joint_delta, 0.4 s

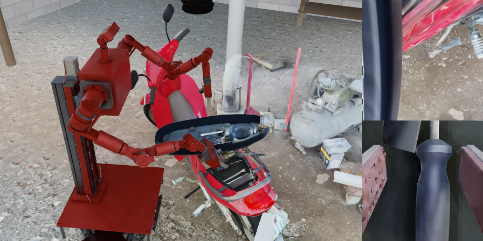R joints 145 -97 -123 -39 18 47 14, 625 -74 648, 65 26 -71, 28 -96 -9, 40. L joints -143 -88 -80 76 -11 -121 -16, 519 267 816, 12 -1 -99, -8 100 -2, 85. Camera 548 -1556 1937, -9 82 -56, 99 11 0

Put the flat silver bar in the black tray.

R491513508422488572514501 L500500500500500500500501
